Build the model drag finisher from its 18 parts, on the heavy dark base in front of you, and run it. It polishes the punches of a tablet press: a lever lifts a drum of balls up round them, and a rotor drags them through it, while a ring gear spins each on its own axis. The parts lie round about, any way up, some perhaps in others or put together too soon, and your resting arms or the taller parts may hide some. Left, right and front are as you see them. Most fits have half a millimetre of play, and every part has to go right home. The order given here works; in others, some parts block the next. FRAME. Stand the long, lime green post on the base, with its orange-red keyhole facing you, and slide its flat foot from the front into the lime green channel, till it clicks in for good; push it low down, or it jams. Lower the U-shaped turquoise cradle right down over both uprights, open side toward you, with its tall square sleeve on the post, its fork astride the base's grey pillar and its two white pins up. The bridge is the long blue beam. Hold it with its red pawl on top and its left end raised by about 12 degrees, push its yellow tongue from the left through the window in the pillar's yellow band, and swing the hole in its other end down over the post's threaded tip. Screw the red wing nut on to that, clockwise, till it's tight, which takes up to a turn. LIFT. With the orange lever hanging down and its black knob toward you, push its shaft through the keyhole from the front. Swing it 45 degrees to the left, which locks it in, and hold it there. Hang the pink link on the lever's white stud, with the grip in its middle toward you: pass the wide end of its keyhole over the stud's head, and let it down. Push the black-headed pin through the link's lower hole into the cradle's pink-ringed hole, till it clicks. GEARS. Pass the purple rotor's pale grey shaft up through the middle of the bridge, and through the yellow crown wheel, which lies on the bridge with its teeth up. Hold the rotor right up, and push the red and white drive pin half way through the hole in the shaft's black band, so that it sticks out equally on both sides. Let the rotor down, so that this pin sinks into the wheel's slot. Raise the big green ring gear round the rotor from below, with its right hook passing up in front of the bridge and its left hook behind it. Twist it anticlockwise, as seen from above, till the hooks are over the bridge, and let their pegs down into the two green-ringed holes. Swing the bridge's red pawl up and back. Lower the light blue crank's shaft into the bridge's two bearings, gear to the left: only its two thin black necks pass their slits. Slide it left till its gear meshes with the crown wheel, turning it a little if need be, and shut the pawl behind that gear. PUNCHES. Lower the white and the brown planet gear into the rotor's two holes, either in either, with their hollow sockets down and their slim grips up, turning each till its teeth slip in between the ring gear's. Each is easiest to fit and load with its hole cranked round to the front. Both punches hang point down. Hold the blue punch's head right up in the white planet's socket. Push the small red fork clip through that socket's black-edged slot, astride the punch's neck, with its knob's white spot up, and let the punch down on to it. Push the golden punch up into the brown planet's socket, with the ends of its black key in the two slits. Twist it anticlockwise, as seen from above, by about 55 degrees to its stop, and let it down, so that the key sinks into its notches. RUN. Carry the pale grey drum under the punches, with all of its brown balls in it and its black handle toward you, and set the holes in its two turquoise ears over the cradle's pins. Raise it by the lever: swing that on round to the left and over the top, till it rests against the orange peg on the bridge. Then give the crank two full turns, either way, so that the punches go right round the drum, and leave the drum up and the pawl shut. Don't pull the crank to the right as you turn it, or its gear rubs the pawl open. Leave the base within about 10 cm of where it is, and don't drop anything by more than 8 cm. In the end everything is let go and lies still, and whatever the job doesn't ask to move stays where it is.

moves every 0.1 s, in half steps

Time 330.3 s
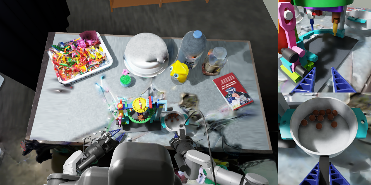C566 R562813323490571569599498516016e614722247 L485814327572521566568500427029e416751236

R465510427497480501490
R456506438499480502490
R447504444499480502490
R444502447499480502490
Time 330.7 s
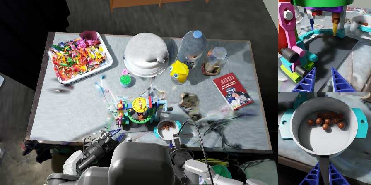C566 R553813311480571567595498531016e614722242 L485814327572521566568500427029e416751236

R436504458499480502490
R430508471497478501490e483528493
R432506479500480500490e481528499
R457504488501490503490
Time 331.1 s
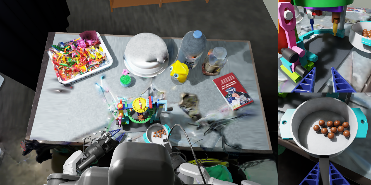C566 R541815306471572564590498543016e612726242 L485814327572521566568500427029e416751236

R466508496499490502490
R467508502500488500490
R464506502500488500490
R471506500500492500490
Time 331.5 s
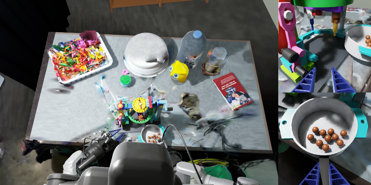C566 R535816306467572561587498550016e610728245 L485814327572521566568500427029e416751236

R477504501500494500490
R481506499499494502490
R486504500
R487504498500496500490
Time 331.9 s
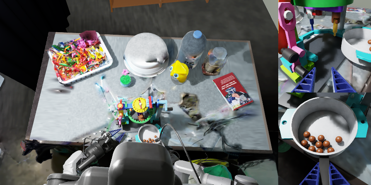C566 R531817307464571560585498553016e608730247 L485814327572521566568500427029e416751236

R489502498
R491502499
R488504499499496502490
R487504498
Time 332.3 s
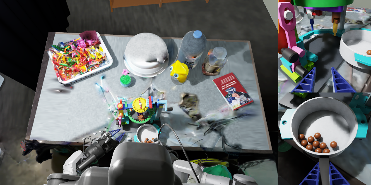C566 R530817307463571559584498554016e608730248 L485814327572521566568500427029e416751236

R493502500
R495500497
hold
R498500496
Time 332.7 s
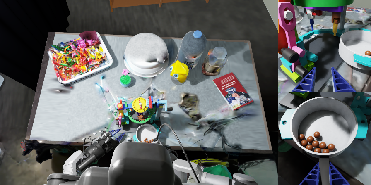C566 R529817307463571559584498555016e607731248 L485814327572521566568500427029e416751236

R498500496
R498502496
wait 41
R487500508500506500490
R475500515498512499490
R468498519500514500490
